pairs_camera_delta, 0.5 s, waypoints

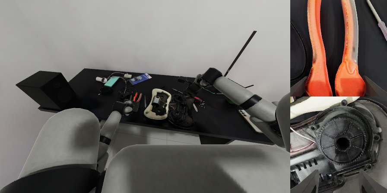R 270 -3 663, -27 52 81, 61 -56 56, 41. L -82 60 742, 22 0 98, 95 21 -21, 55. Base. Camera 591, 0 -70 -71

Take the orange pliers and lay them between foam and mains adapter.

R: position x=+0 y=+0 z=+0 rotation rx=+0.0 ry=-0.1 rz=+0.0 grip=+2 | L: position x=+4 y=+4 z=+2 rotation rx=-0.3 ry=+0.6 rz=+0.2 grip=-41 | base forward=+0 left=+0 turn_left=+0.0
